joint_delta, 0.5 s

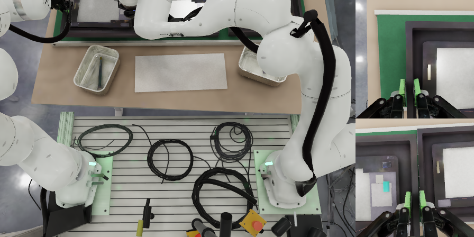R joints 20 47 45 -73 -59 117 77, 577 156 111, 43 1 -90, 0 -100 -1, 11. L joints -41 -2 44 -134 -1 151 5, 580 449 108, 31 0 -95, -1 -100 0, 12. Camera -144 10 973, 31 0 -95, 0 -100 0

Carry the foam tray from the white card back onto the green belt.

R607641448714487472449489 L545638487556277527699488
